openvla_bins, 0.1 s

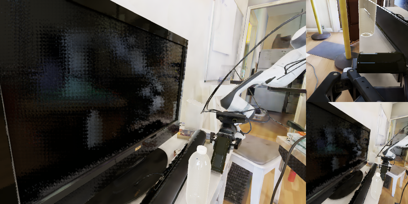R 305 209 668, -55 38 -74, -83 -11 55, 55. Camera 410, 4 -97 -22

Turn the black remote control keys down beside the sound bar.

129 132 131 131 128 126 45
